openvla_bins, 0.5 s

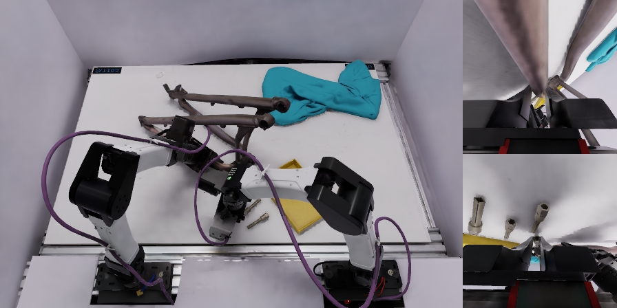R 13 125 1004, -3 34 94, -96 -28 7, 18. L -48 32 1056, 46 13 88, 51 -85 -14, 28. Camera 953, -2 -51 -86

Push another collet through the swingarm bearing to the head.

128 128 129 128 128 128 0 128 128 128 128 128 128 0
